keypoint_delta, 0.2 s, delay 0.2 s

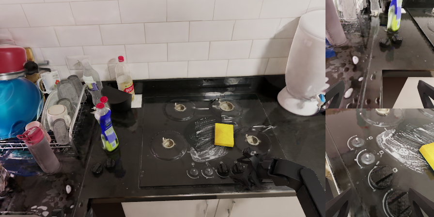R 250 795 497, -68 58 45, 51 -8 86, 75. L -300 770 330, -3 35 94, 100 0 3, 99. Camera 854, -2 69 72, 100 3 0

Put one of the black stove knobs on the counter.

R518499543512512445464519451 L499498499501499499501498501
